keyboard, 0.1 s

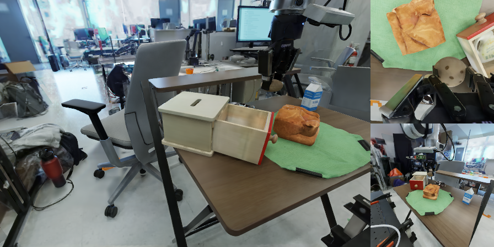R 232 135 485, -4 100 1, -83 -3 -56, 46. Camera 281, -1 46 89, 100 2 0

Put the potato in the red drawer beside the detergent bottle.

> a11 s9 q3 x41
